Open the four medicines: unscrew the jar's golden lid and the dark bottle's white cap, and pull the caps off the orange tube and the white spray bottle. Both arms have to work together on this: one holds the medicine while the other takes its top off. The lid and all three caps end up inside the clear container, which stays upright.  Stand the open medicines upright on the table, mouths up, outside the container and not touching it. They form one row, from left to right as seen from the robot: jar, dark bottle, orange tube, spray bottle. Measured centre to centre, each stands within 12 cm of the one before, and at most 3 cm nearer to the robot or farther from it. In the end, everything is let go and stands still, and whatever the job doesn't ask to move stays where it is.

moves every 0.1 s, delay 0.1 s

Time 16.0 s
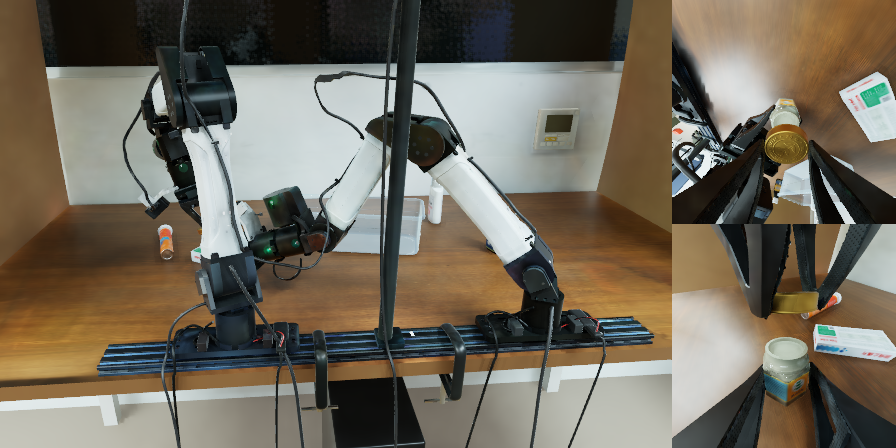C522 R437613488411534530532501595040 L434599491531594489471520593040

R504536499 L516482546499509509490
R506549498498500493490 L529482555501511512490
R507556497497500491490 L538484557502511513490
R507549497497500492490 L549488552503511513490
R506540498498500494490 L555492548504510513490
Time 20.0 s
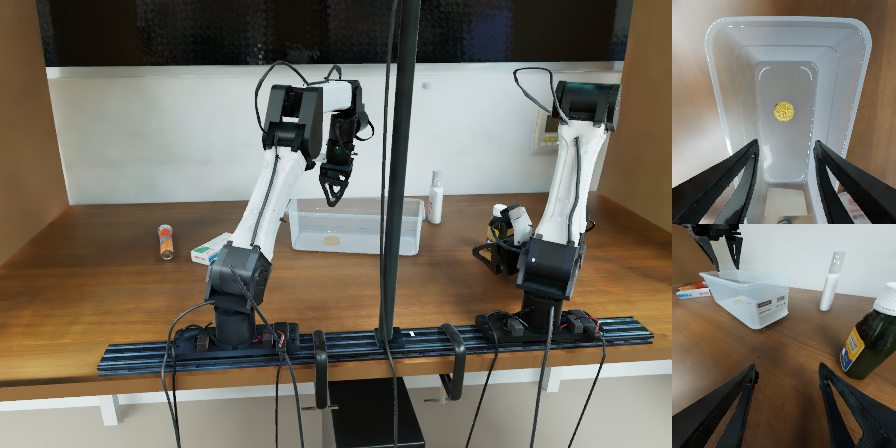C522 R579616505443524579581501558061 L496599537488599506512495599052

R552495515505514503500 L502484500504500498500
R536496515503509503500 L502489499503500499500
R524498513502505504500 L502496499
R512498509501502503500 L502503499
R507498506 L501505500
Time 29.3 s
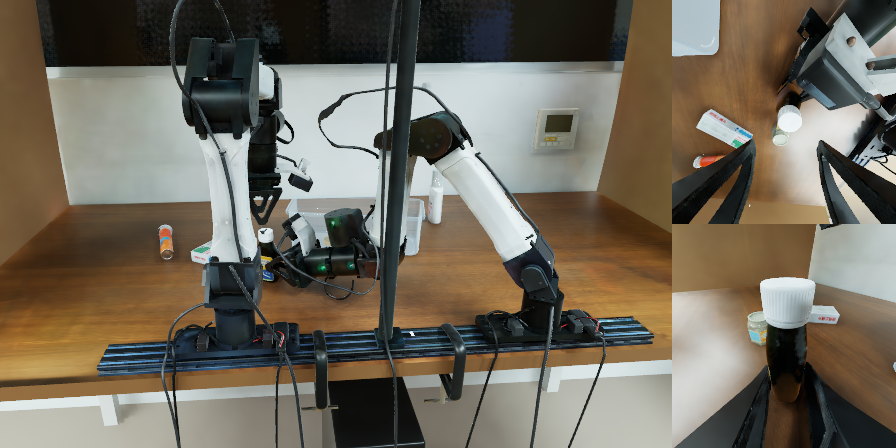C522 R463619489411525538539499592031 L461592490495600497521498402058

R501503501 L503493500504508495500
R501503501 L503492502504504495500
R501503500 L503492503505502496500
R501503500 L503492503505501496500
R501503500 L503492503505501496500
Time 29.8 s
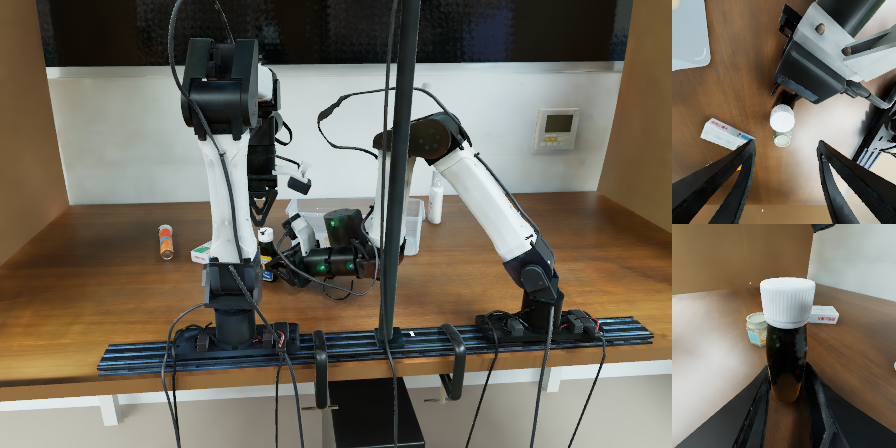C522 R463619490411524538540500592031 L461593489496600497511498401058

R501503500 L503493502504500497500
R501503500 L502496501502500498500
R501503500 L502498501
R501503500
R501503500
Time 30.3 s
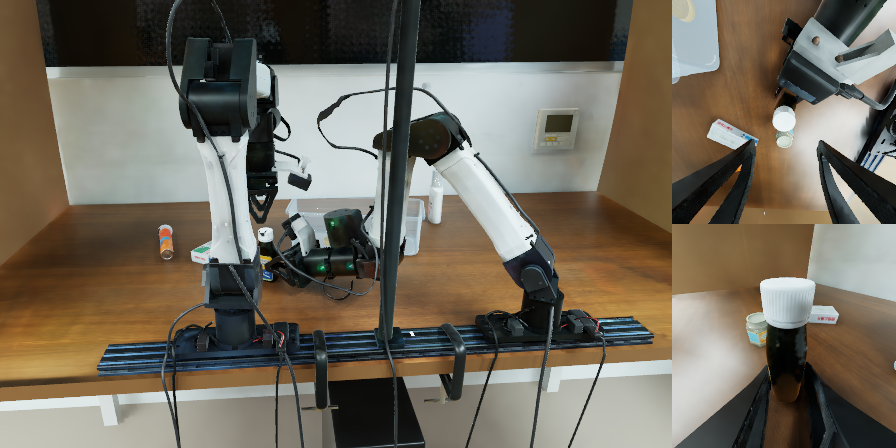C522 R463619490411524539540500592031 L462591489499600500511500401058

R501503500
R501503500
R501503500 L500508504501500500500
R501502500 L500517507502500500500
R501503500 L500527502
R501502500 L499533496497500500500
R501502500 L499529493495500500500
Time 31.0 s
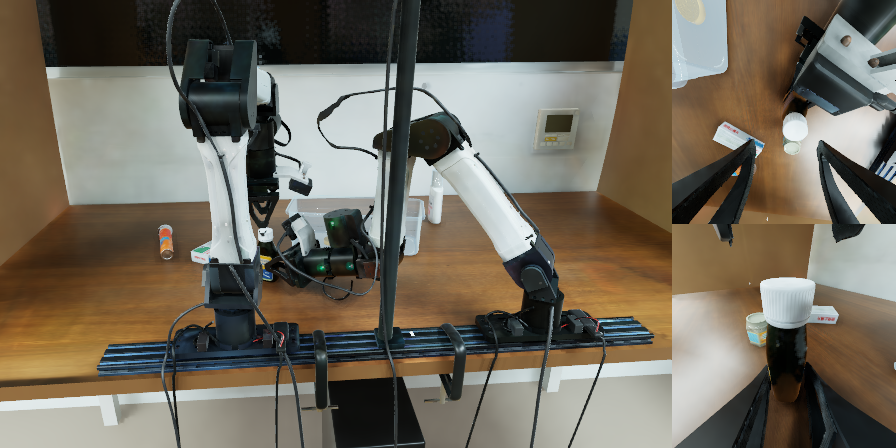C522 R463619490411524539540500592031 L462596492500600506511506401058

R501502500 L499523491494500500500
R501502500 L499516493495500500500
R501502500 L499513494495500500500
R501502500 L499510496495500500500
R501502500 L500510496496500501500
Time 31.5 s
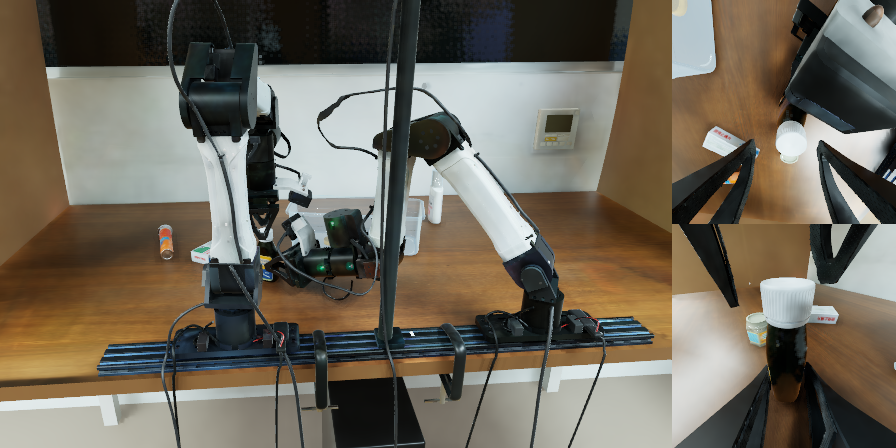C522 R463619490411524539540500592031 L462600491500600505511505401058

R501502500 L500509496496500501460
R501502500 L500509496496500501460
R501502500 L500507497496500501463
R501502499 L499506499497500501473
R501502499 L499506499497500501473
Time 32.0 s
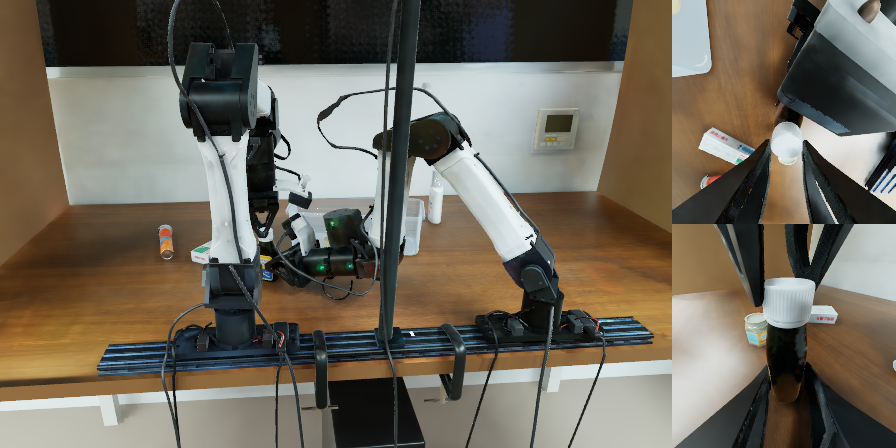C522 R463619490411524539540500591031 L462601491500600503511503401028

R501502499 L499506499497500501473
R501502499 L499506499
R501502499 L499506499
R501502499 L499506499497486500490
R501502499 L499506499497472500490
R501502498 L499505499497451500490
R501502498 L499505499497435499490
R501502499 L499504498497425499490
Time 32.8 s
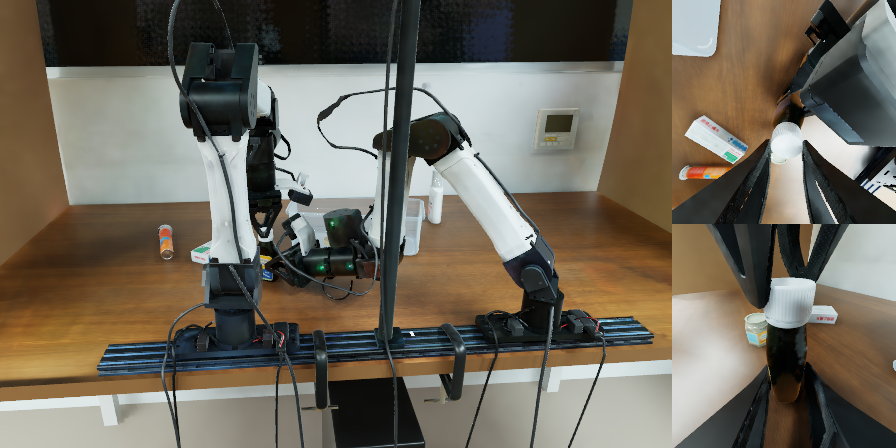C522 R463619490411524539540500591031 L462601491500600503536503407028

R501502499 L499504498497420499490
R501502499 L499504499498418499490
R501502498 L499503499498417499490
R501502498 L499503499498417500490
R501502498 L499502499498417500490
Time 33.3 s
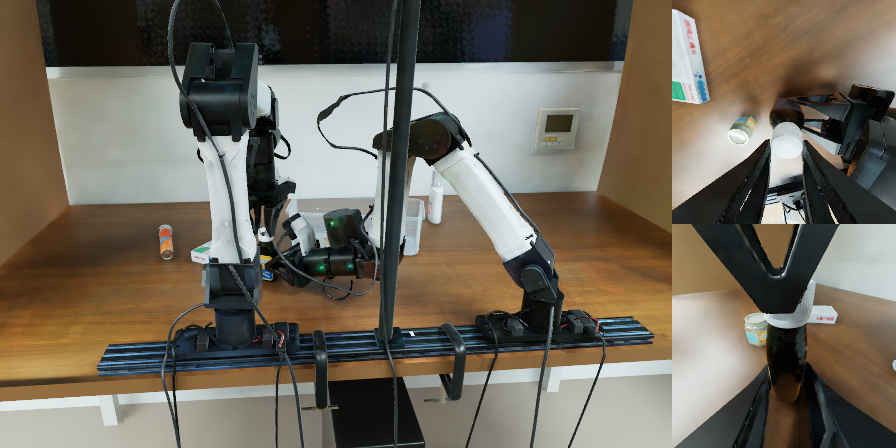C522 R463619490411524539540500591031 L462601490501600502597499474028

R501502499 L498503499497416500490
R501502499 L498504499497416500490
R501502499 L499506499497422500490
R501502498 L499506499497429500490
R501502498 L498505498496444501490
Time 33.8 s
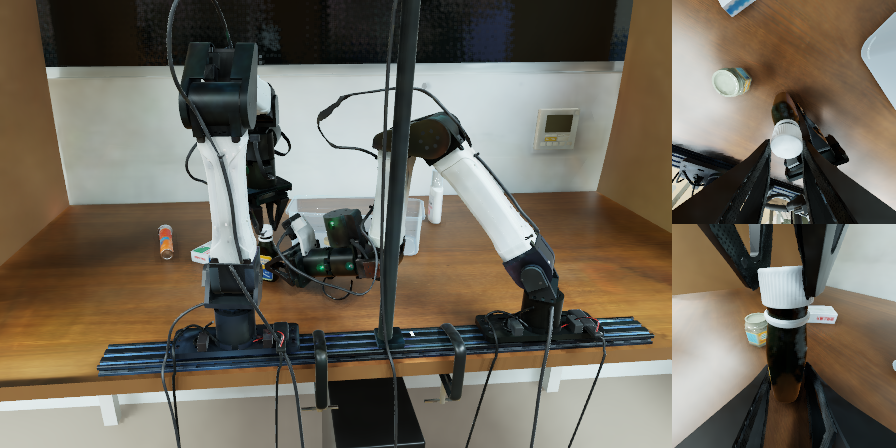C522 R463619490411524539540500591031 L463599490502600503576497565028

R501502499 L497504497496457502490
R501502499 L497494496496473503490
R501502498 L497483496496484503490
R501502498 L497478500498491503490
R501502499 L498479502500495503490
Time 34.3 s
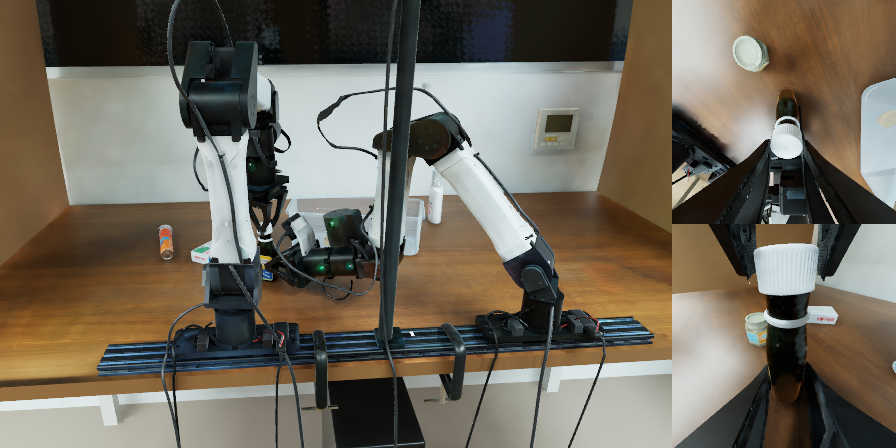C522 R463619490411524539540499592031 L463597489503600500543499590028

R501502499 L498485507502497503490
R501502499 L498490505502498503490
R501502499 L498494503501499503490
R501502499 L498495503
R501502499 L498495503
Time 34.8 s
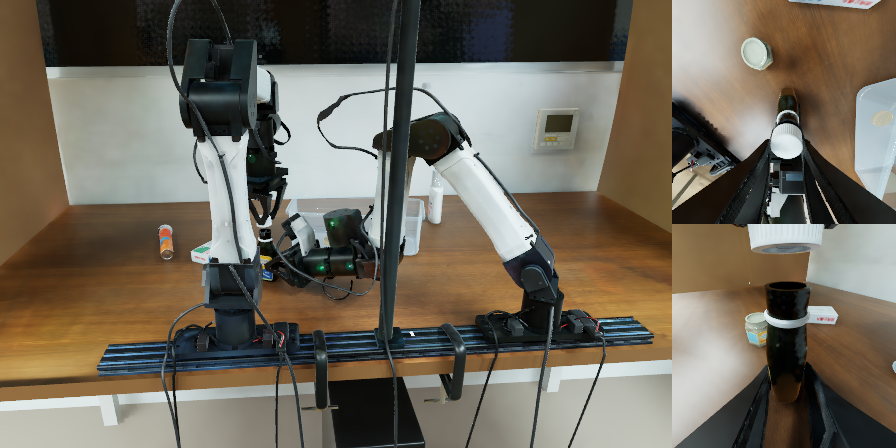C522 R463619490411524539540499592031 L462594490502600500541499591028

R501502499 L498495502
R501502499 L498496502
R501502499 L498498501
R501502499 L498499501
R501502499
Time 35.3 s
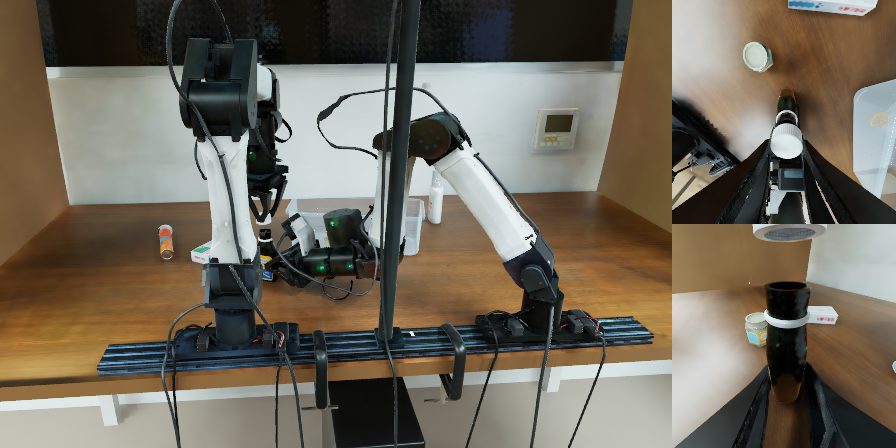C522 R463619490411524539540499592031 L462592490500600501540499592028

R501502499
R501502499
R501502499
R501502499 L503497510501514500490
R501502499 L505495520503528501490
R501502499 L514494535504549503490
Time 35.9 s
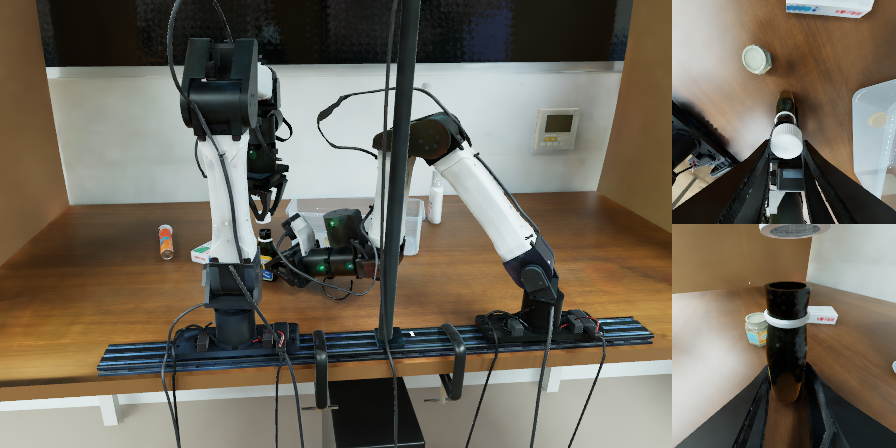C522 R463619490411524539540499592031 L462592492500600501544499590028

R501502499 L521493544505565504490
R500501499 L531495548506575505490
R500500499 L536497548506580506490
R500500500499500500520 L545499545507582506490
R499499500499500501520 L550501543507583506490
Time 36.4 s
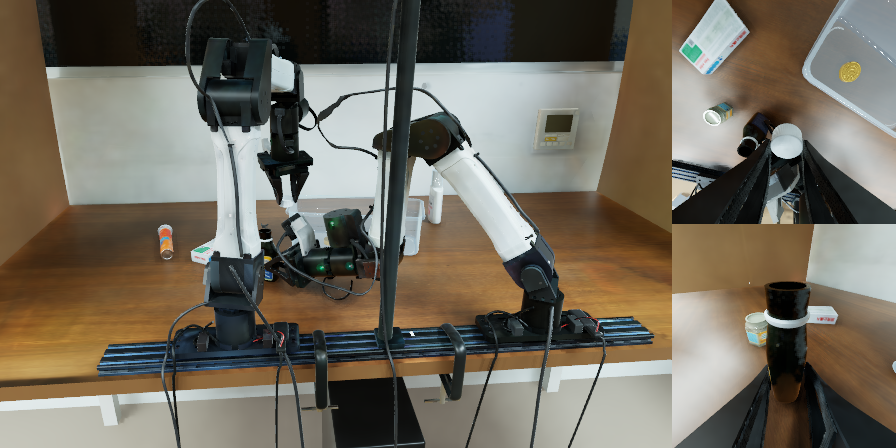C522 R463619490411524539540499592032 L474590510499600508595499530028

R499498500499500501517 L556504538508583507490
R496483501501500505500 L559505537509583507490
R507477496502500506500 L562506533509583508490
R518472492502500506500 L563507532511583509490
R531465487501498506500 L560507530512580509490
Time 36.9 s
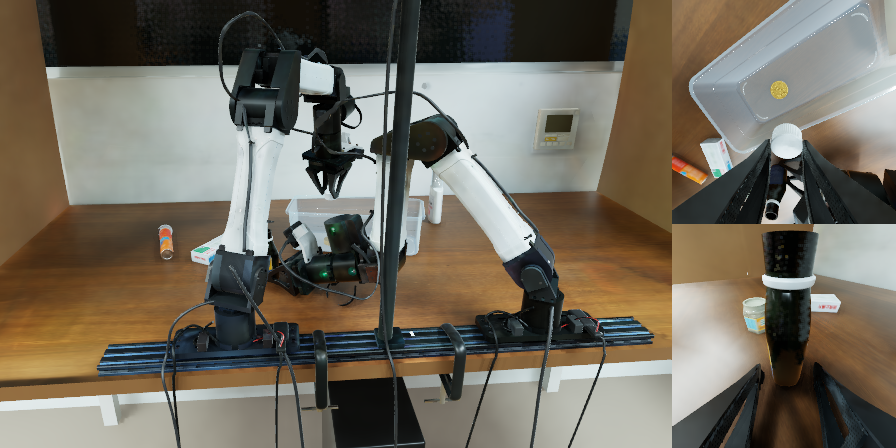C522 R466623488412529539540500592050 L498592526504598517575509435028

R537456486501496507500 L556507528513576509490
R535444492501491511500 L545513526512563507490
R532436502500488515500 L536519523510551506490
R533435507500487517500 L523537515504534505490
R534436504500485518500 L515552510499521504490
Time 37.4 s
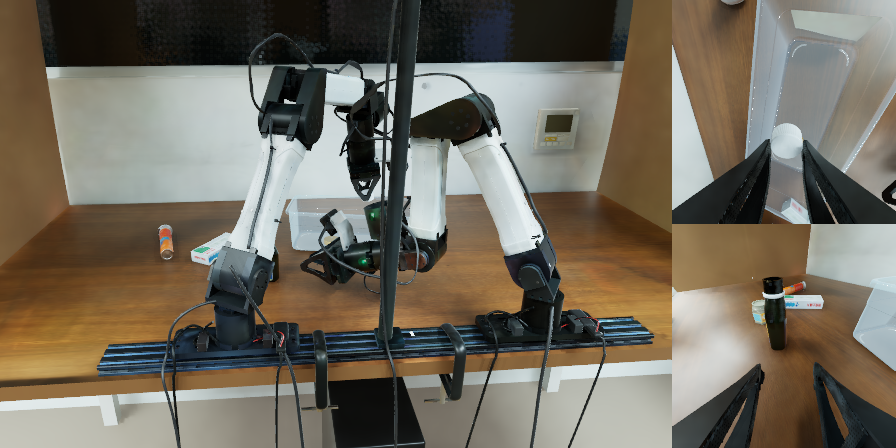C522 R484614487410528534537504593050 L517597537511596526505526404028

R530442500501486516500 L508559504496512503490
R525448497502487515500 L503563498493507503490
R516458494503489512500 L501552493492505503490
R511466494503491510500 L501540493493504502490
R504472494504493508500 L501524494496503500490
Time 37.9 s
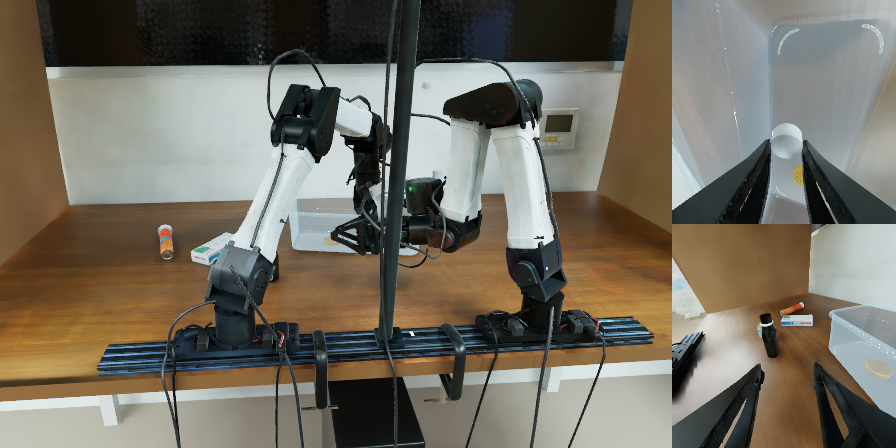C522 R497601491405517526528512595050 L520616540509597522493522403028

R501475495504495507500 L502514495498503499490
R499477496504496506500 L501510495498503499514
R499477498505498506500 L501509494497503499514
R499477499505498506500 L501508495498503499512
R499477499505499505500 L501508495498503499500
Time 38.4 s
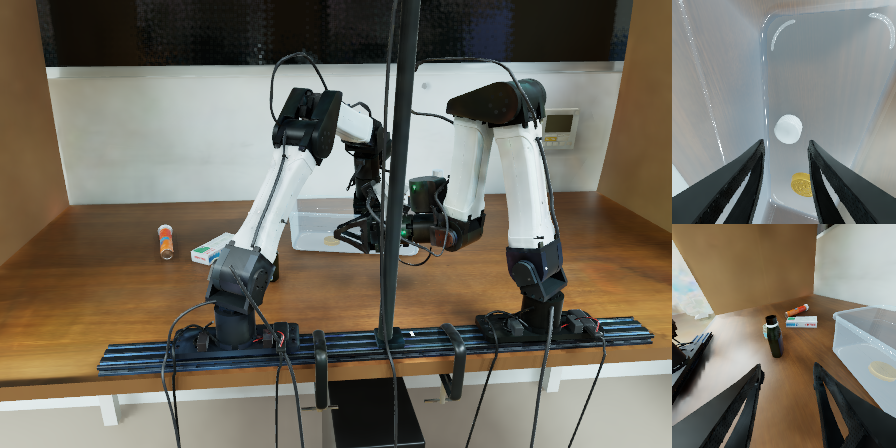C522 R497600490404515522524513596050 L520619540508597521492522403041

R500482499504499504500 L502507495498503499500
R500490499502499502500 L502504496498502499500
R500498499 L502502498
L501502499
L500502499
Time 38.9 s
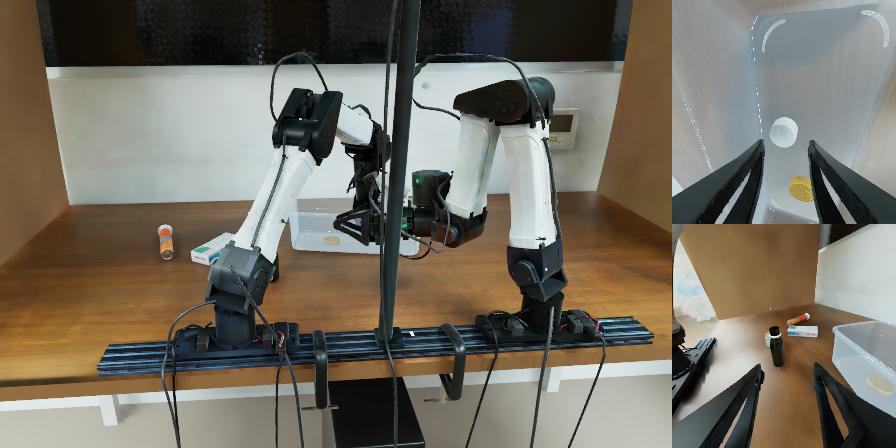C522 R497595489403510521522510597050 L520620539509598519490520403041

L500502499
L500502500
L499502500
hold
hold
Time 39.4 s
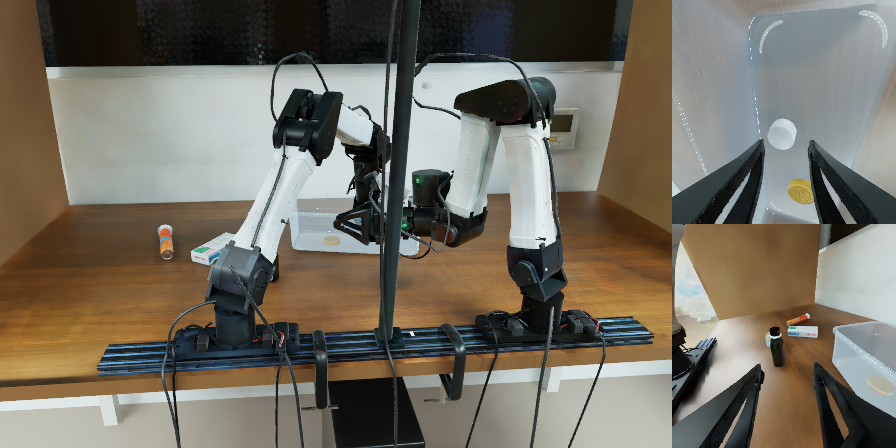C522 R497595489403510521522510597050 L520621539510598519490520403041

hold
L499487498
L497474496501499499500
L497452495503499498500
L498428497507499496500
L496414505511497493515
L494408513513494491515
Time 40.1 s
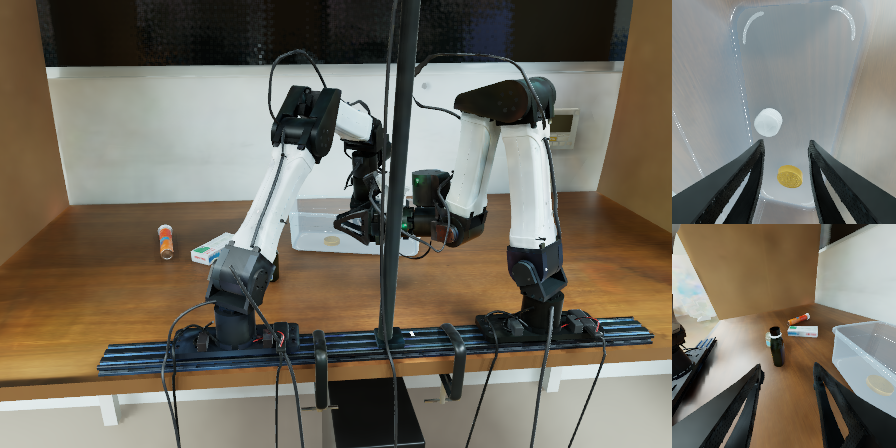C522 R497595489403510521522510597050 L518616535507599514489514402045

L477424519510485492507
L458443522505476493500
L436459527502466494500
L426464528502461493500
L423468526503460493500
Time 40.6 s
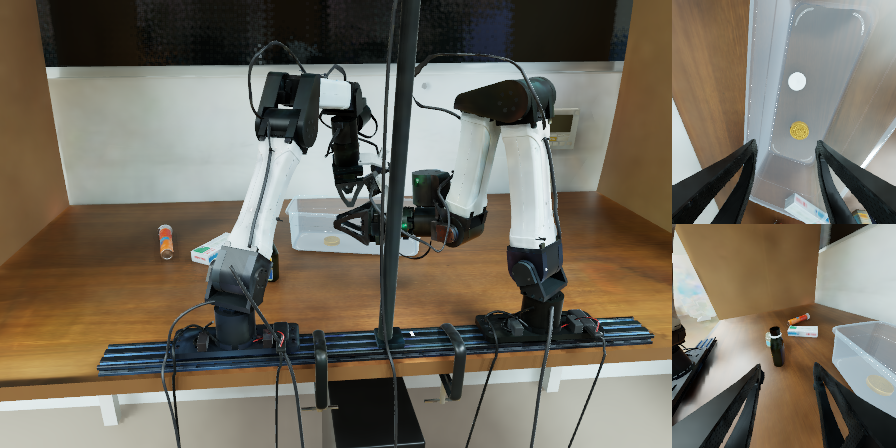C522 R497595489403510521522510597050 L504599541508598519512518402056

L423471522502459493500
L423473518503459493500
L423476517504459493500
L422483513503459493500
L421486511504459494500
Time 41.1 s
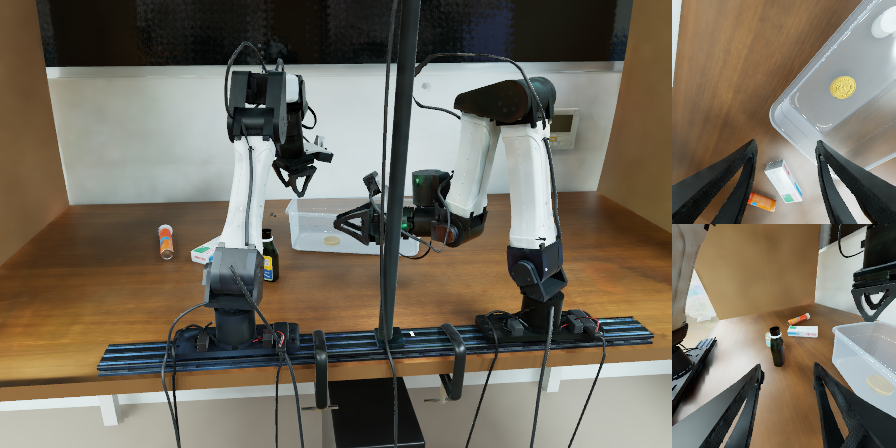C522 R497595489403510521522510597050 L470596548504598519561513422056

L421491507504459494500
L421496505504460494500
L421502502504460494500
L421509499504460494500
L422515494503461494500
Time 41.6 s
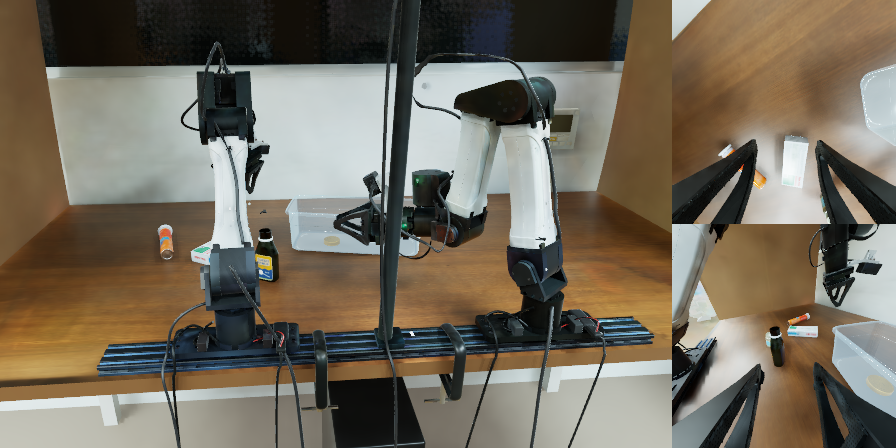C522 R497595489403510521522510597050 L437596550499597524592511463056

L423520489503461493500
L426522485503462493500
L428522482503463494500
L440520481503468495500
L451518482502473495500
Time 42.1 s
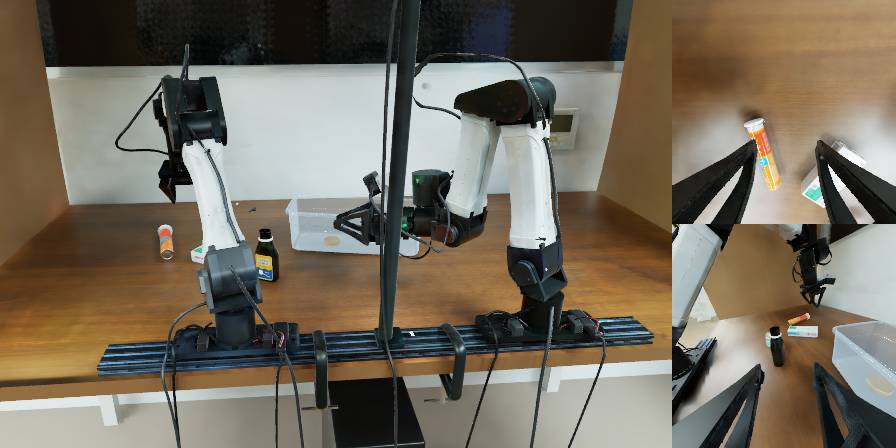C522 R497595489403510521522510597050 L405604545492596528599505510056

L467513485501481496500
L477510490501486497500
L487505494501491498500
L493502496501494499500
L495500497500496499500
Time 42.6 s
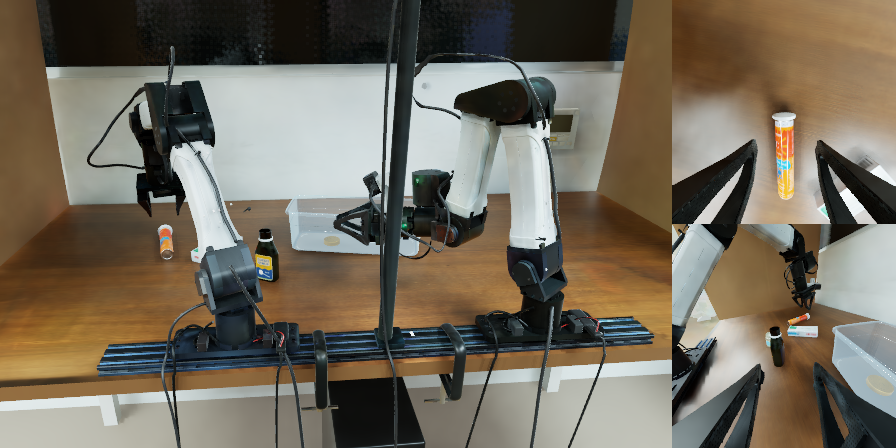C522 R497595489403510521522510597050 L394609541490596527596501529056

L495499497500497500500
L495498498500497500500
L495498498500497500500
L495498498
L496498498
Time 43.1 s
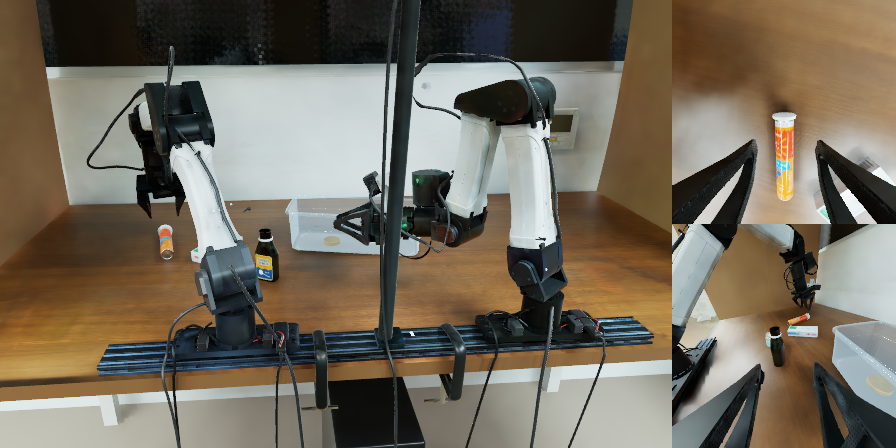C522 R497595489403510521522510597050 L394610541490596527595501531056

L497498499
L499498500
L499498500
L499498501
L499498501
L499498501
L499498501
L499498501
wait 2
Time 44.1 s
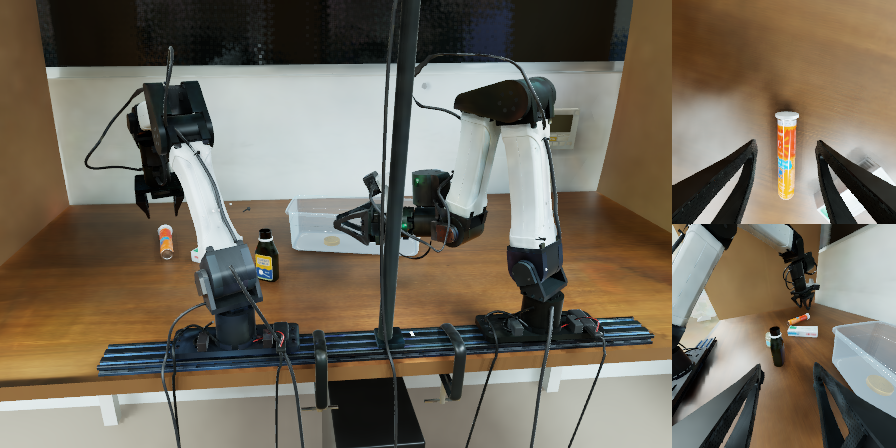C522 R497595489403510521522510597050 L393610540490596527595500532056

hold
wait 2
L500510501497499499500
L499520503494499498500
L498532505492498497500
L498538507490497497500
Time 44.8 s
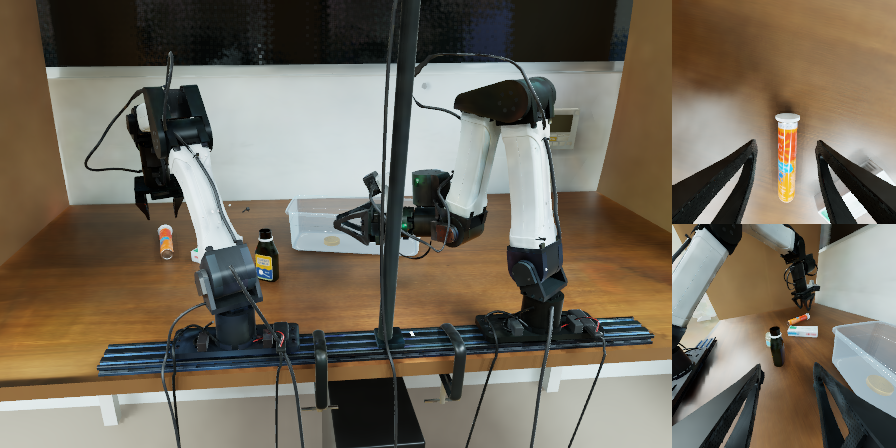C522 R497595489403510521522510597050 L393612541492597524594500533056

L499532508492498498500
L498523510495498499500
L499511509
L500505508
L502502505
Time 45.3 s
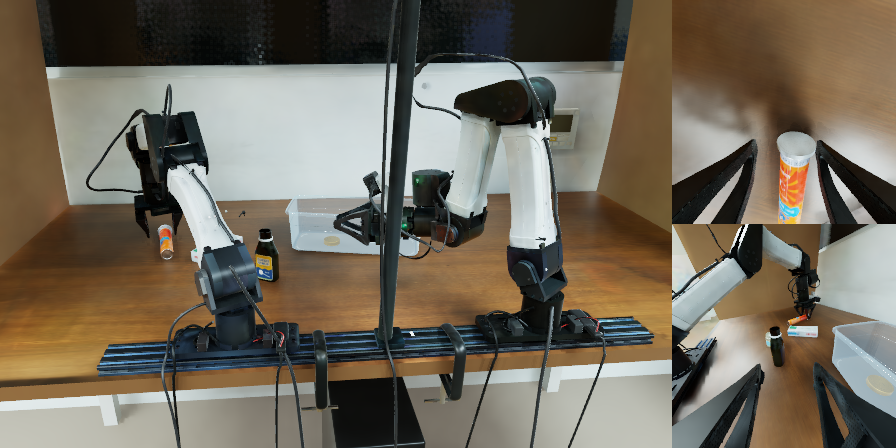C522 R497595489403510521522510597050 L390624543495599515593499536056

L503502502
L504503502
L504503501
L504503501
L504503501
L504503501
L504502501
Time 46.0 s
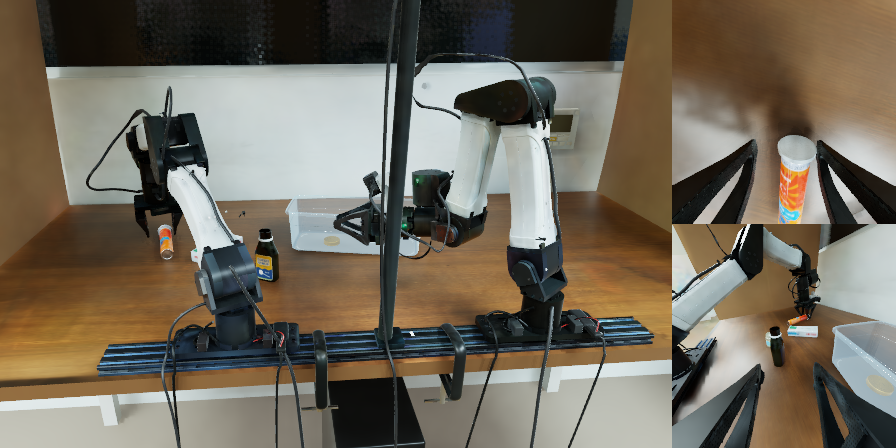C522 R497595489403510521522510597050 L390624544494599515593500536056

L503502500
hold
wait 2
L500501499
hold
hold
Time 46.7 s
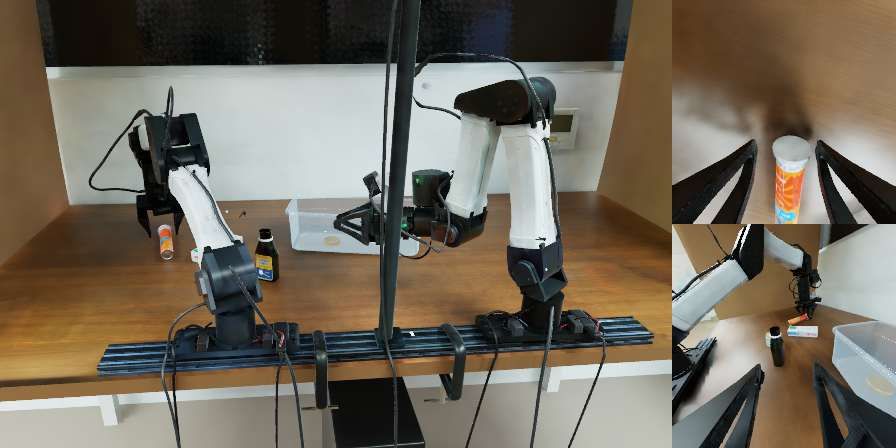C522 R497595489403510521522510597050 L391624544494599515593500536056

hold
L499498501
L499498501
hold
L499498500
L499498501
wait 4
L500499500500500501460
L500499500500500501460
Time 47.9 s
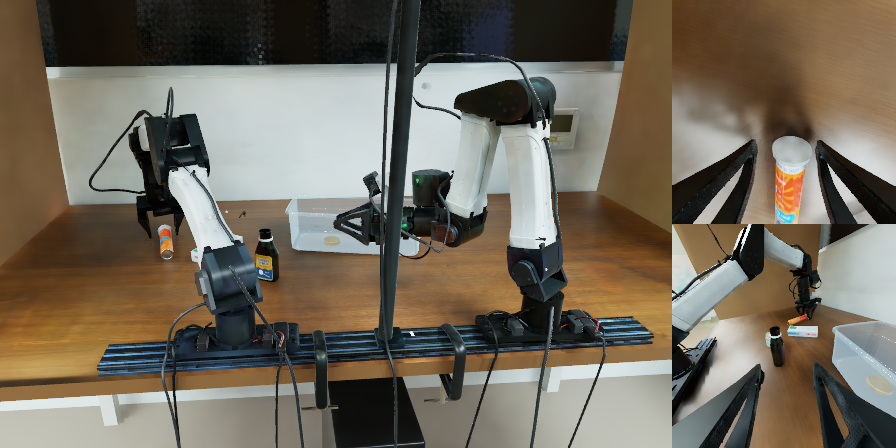C522 R497595489403510521522510597050 L391624544494599515593500536045

L500500499500500500466
L500500499500500500468
L500499499500500500468
L501500499500500500468
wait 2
L501487500503500501490
L501474501506501502490
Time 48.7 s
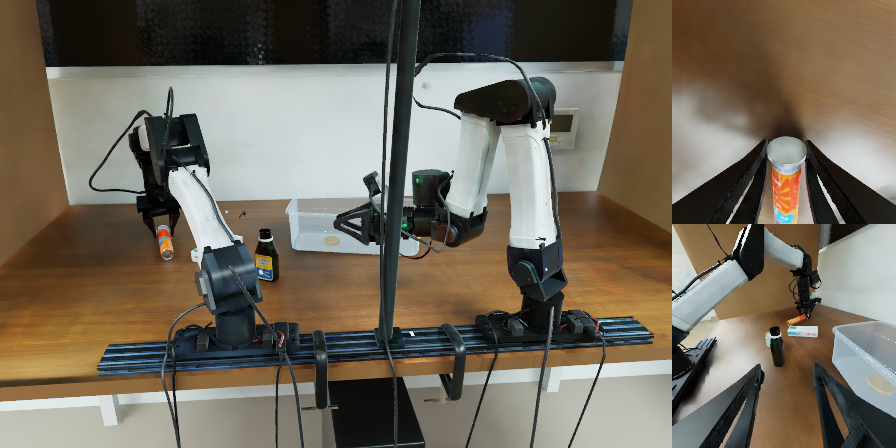C522 R497595489403510521522510597050 L391624544494599515593500536033

L512459501510503499490
L522444503516506497490
L535436504520509495490
L545436503523512493490
L556445501523515491490
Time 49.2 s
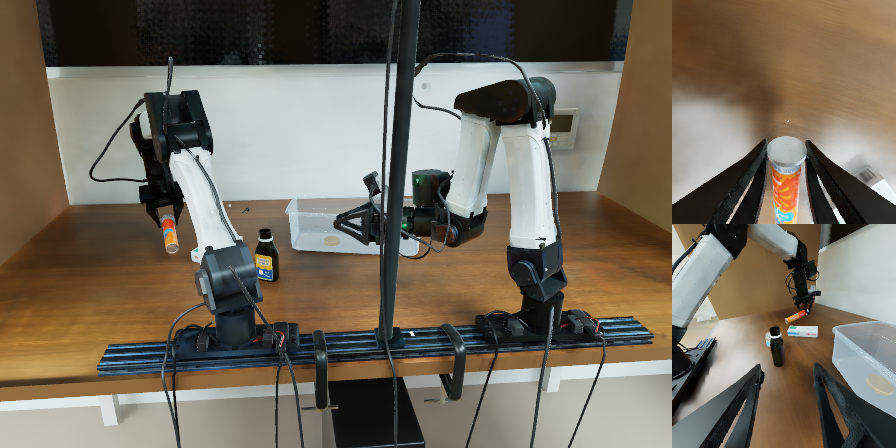C522 R497595489403510521522510597050 L397614541496597526594495533033

L563455499523517489490
L568461498524519488490
L570462497526521488490
L573461495528523489490
L576460493529525489490
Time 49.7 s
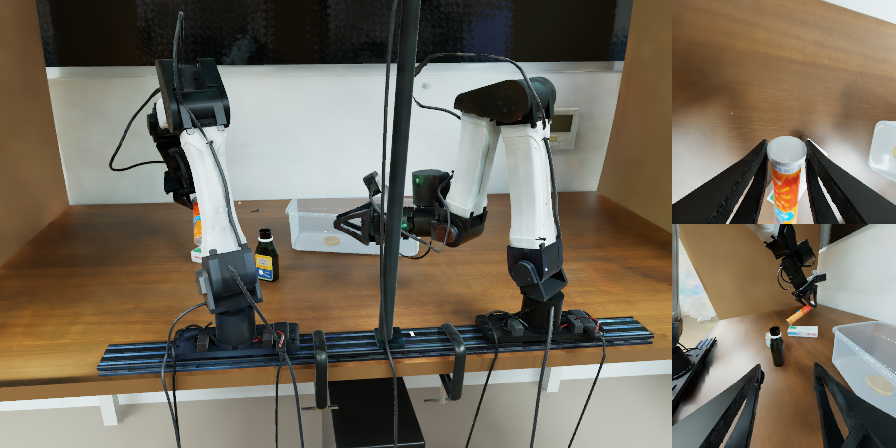C522 R497595489403510521522510597050 L419602539513584552597479511033

L577462489530526489490
L576463486530526489490
L574465481528527490490
L571466477527527490490
L568466473527527491490
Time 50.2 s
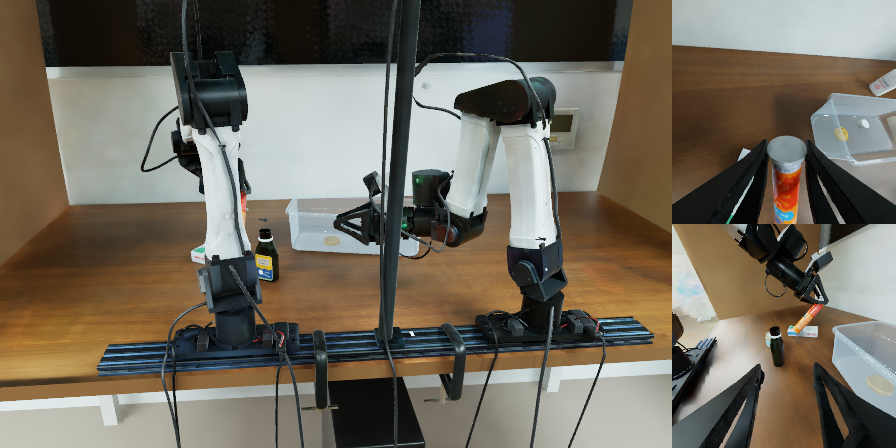C522 R497595489403510521522510597050 L446592535537558573593473475033

L565467469527527491490
L563467463525528491490
L561469458523528491490
L557470453523528492490
L554471448521528492490
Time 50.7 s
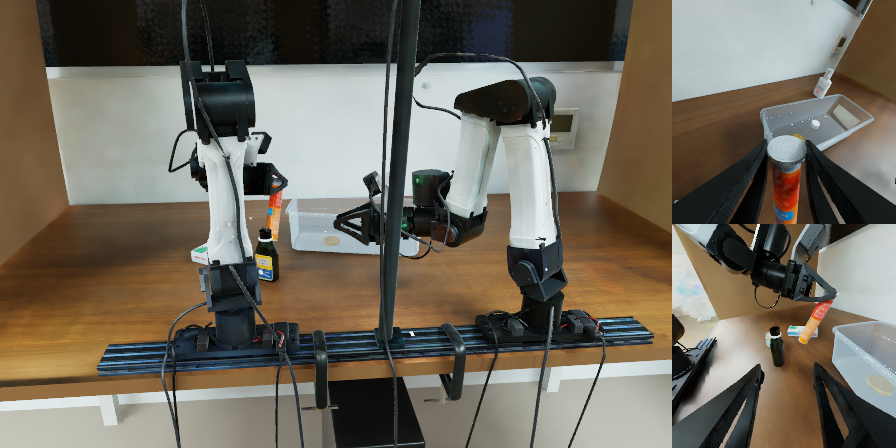C522 R497595489403510521522510597050 L469582523562527573578483440033

L549476443518528492490
L545479441516528493490
L537485446512525495490
L530489451509522496490
L521492464506516497490
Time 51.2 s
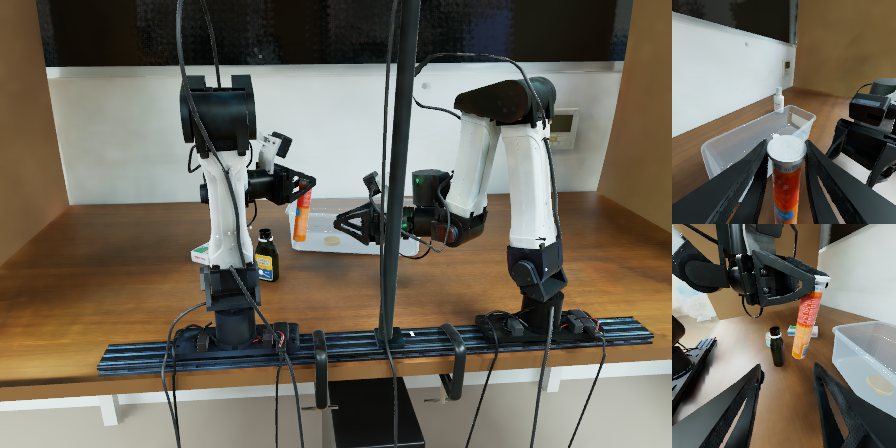C522 R497595489403510521522510597050 L486575504582506556556498418033

L515495473503512498490
L509496484501508498490
L506495490502506499490
L505495494501505499490
L504496495501504500490
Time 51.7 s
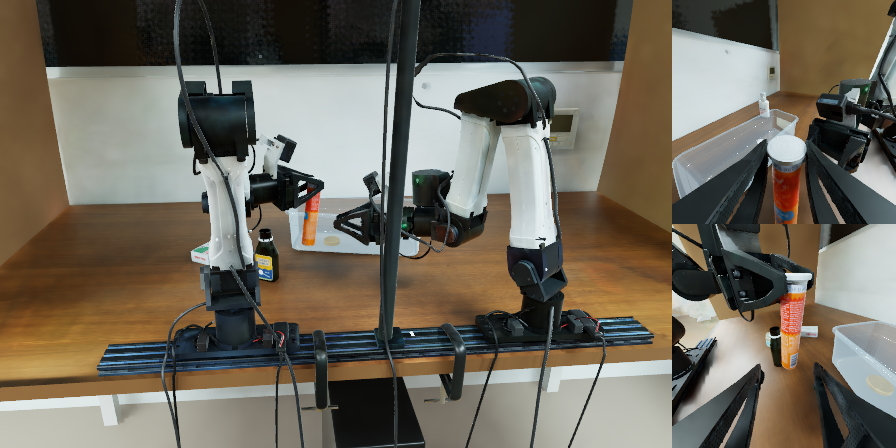C522 R497595489403510521522510597050 L490575497587502549549500413033

L504496495501504500490
L504496495502504500490
L503496496502503500490
L502497498
L501497499
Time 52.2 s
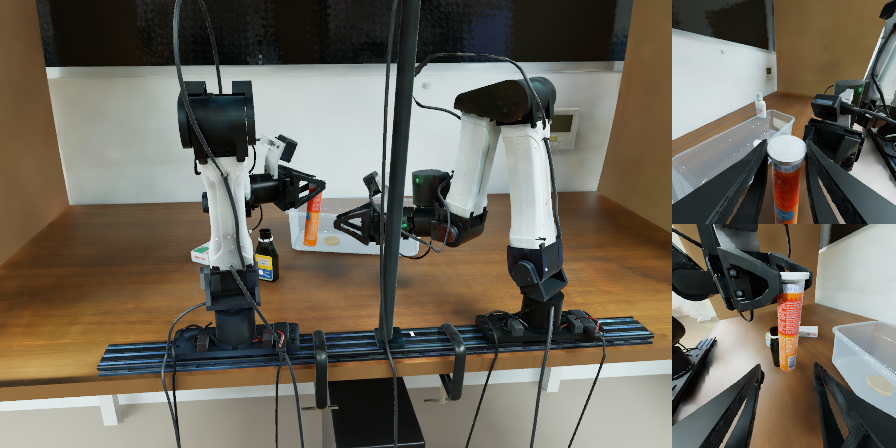C522 R497595489403510521522510597050 L490574496589502546546500411033

L500498500
L500498501
hold
hold
hold
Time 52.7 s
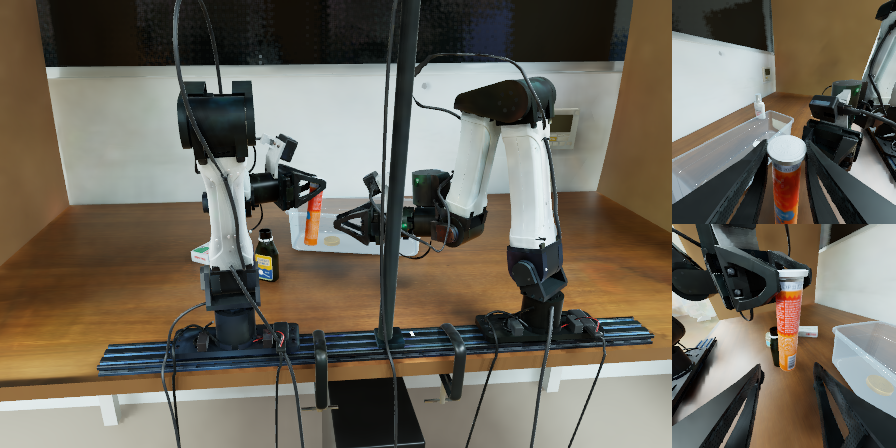C522 R497595489403510521522510597050 L491574495589502545545501411033

R490501504
R480503508500501498500
R470503511
R465508509
R471508507500500498500
R478508505
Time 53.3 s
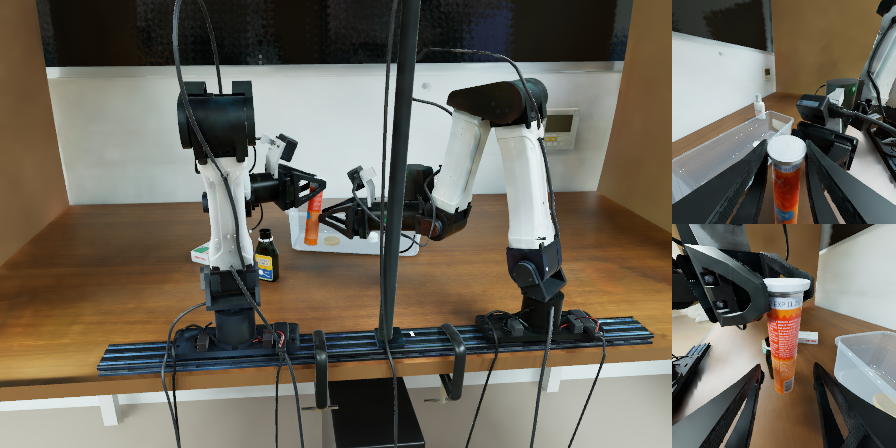C522 R488593493403510522522509597050 L491574495589502545545501411033

R487508503
R492509500
R495511499
R495511498
R495511498
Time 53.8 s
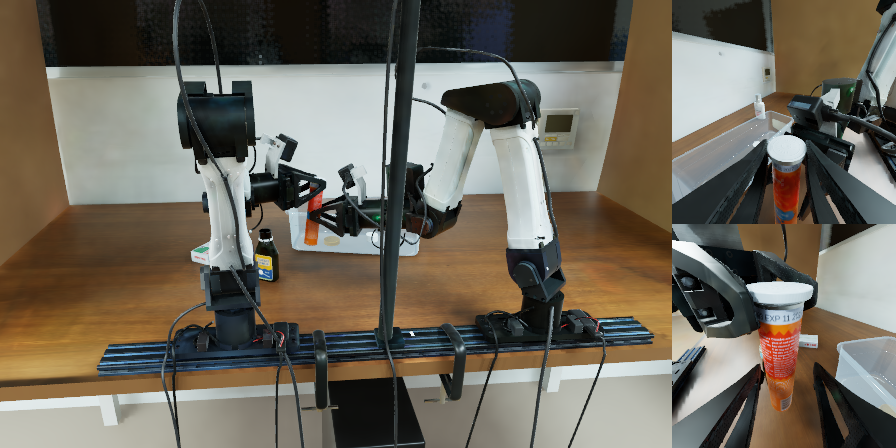C522 R485592495403509522523508597050 L491574495589502545545501411033

R495511498
R497509498499499498460
R498504499500500499460
R499501500501500500470
R499501500501500500471
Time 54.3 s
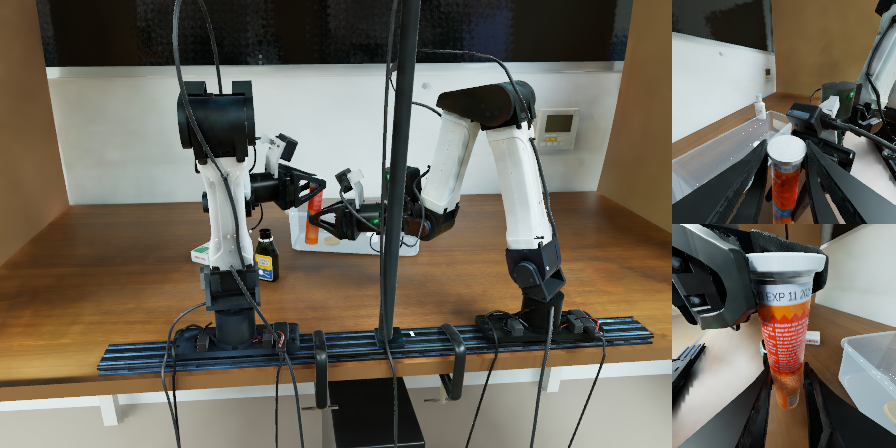C522 R484595494403511522523509597029 L491574495589502546546501411033

R500501500501500500471
R500501499500500499471
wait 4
R499503499501499500490 L501496499499501500490
R499506499 L501492500497500500490
R498511498 L502483500
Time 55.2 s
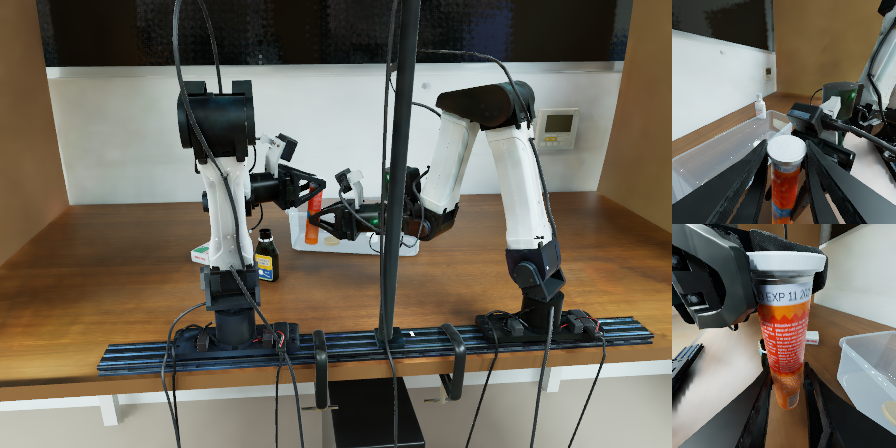C522 R484595495403512523524509597029 L491574496589502546546498411033

R498515497 L503473499
R499519496 L504468500505500501490
R500523495497499497490 L504466499507501501490
R502507498 L502482499
R502499500 L501490500
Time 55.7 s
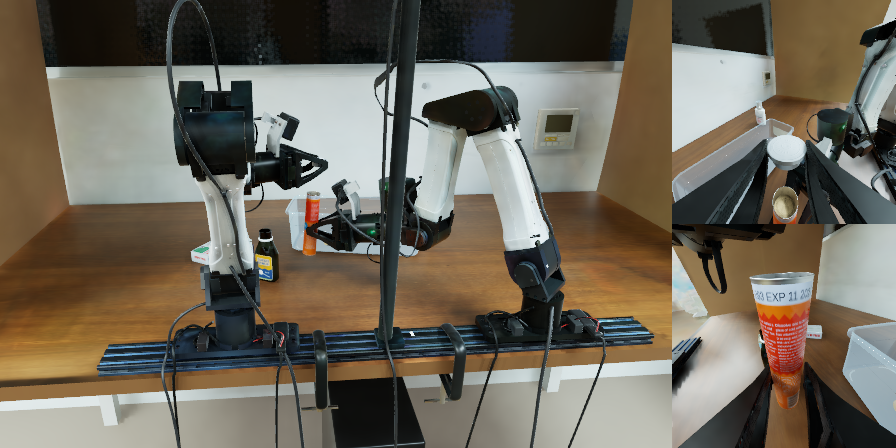C522 R483601494403513522523508597029 L492564496589502545545501411033

R503497500 L501496500
R503497500
R503497500
R503497500
R503499500
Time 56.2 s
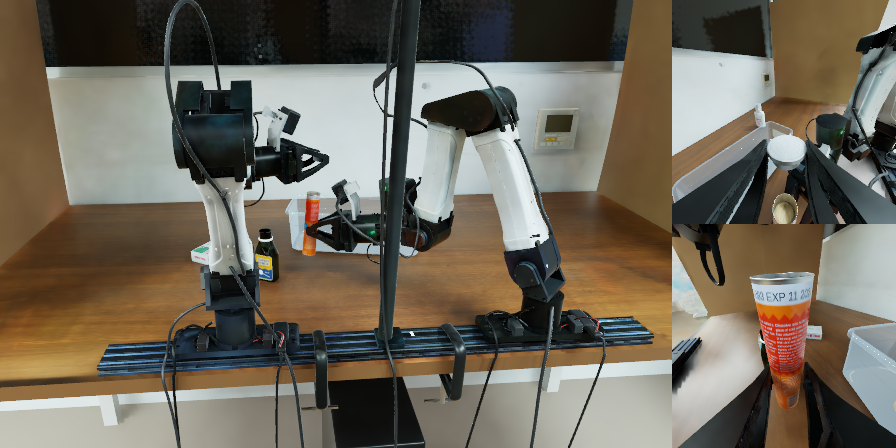C522 R483601494403512522523508597029 L492561496590502544544501410033

R503501500
R503501500
R502502500 L499502500
L499502500
L499502500
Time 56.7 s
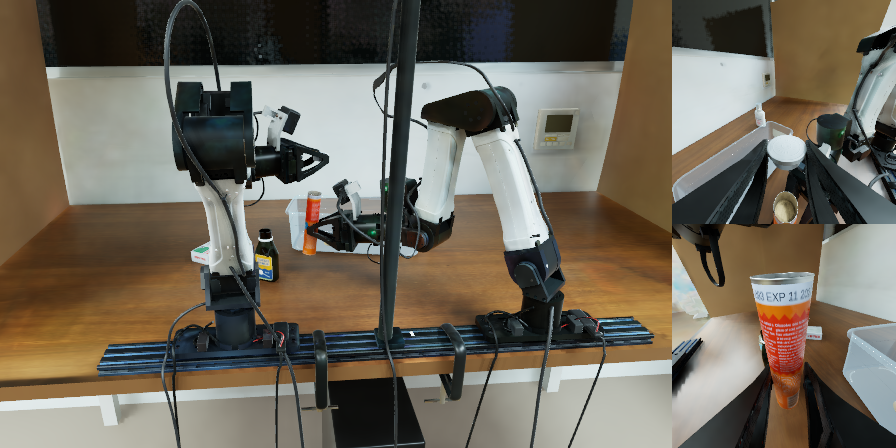C522 R483600493403512522523508597029 L492561496589502545545501411033

L499502500
L500502500
L500502500
hold
hold
hold
hold
L500502499
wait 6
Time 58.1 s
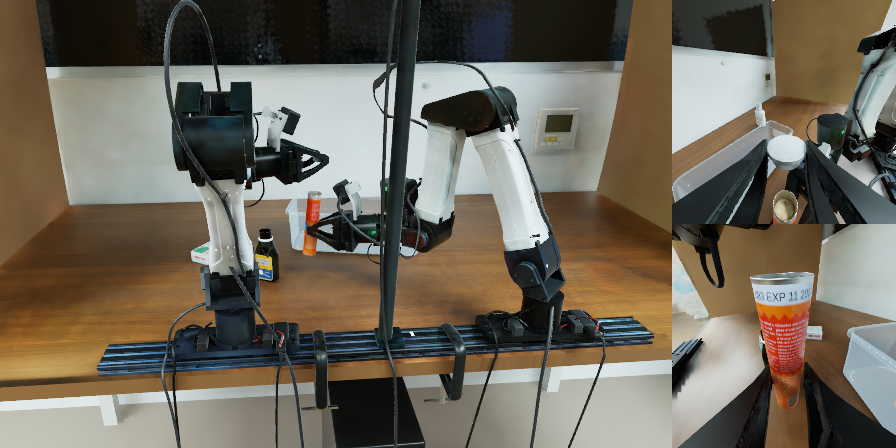C522 R483600493403512522523509597029 L492562496589502545545500411033

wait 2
R500505502501504498490 L500501506501499502490
R500510504501508497490 L500502513501498504490
R500518503501512495490 L503502526503496509490
R498523500501514493490 L505498538506495513490
R499524500502513493490 L506496544509496518490
R500521502503511494490 L507498547510496521490
